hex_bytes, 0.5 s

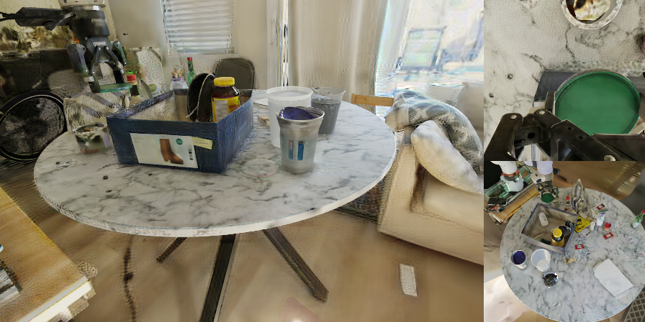R -328 113 639, 4 100 -2, 24 1 97, 84. Camera 280, -2 46 89, 100 5 0

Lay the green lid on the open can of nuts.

95C80F8F47FE7F2850824
